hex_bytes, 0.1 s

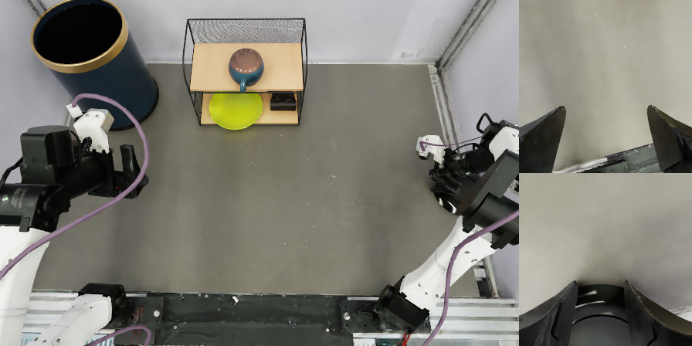R 459 888 370, -46 87 16, 35 0 94, 49. L -287 666 292, 26 72 65, 97 -17 -19, 88. Camera 906, -1 91 40, 100 1 0

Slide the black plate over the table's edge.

82F85B7C471884783F6E8800800800800800800000
